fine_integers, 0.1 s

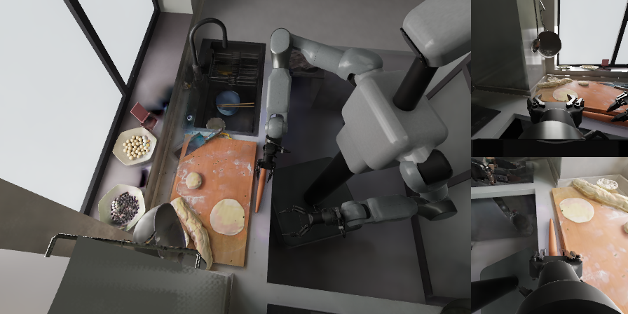R 416 -32 241, 24 46 -86, 88 -47 -1, 49. L 419 216 366, 95 -14 -28, -15 -99 0, 89. Camera 660 370 1468, -10 -41 -90, -97 24 0
41628,-3153,24135,-23824,-14316,-6593,4933,41895,21609,36566,24340,-1842,18315,8940

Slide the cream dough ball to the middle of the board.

44445,-3576,28130,-24389,-13455,-7057,4957,41895,21608,36566,24340,-1842,18315,8940
